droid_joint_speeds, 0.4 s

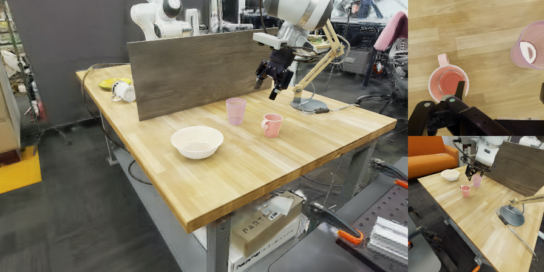R joints -15 24 -1 -120 39 139 55, 580 -94 124, 15 39 -91, 97 -23 6, 88. Camera 13 547 421, 72 -50 -48, -58 -82 -2

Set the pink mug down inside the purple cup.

[0.23, -0.16, -0.13, -0.23, -0.47, 0.14, 0.17, 0.00]
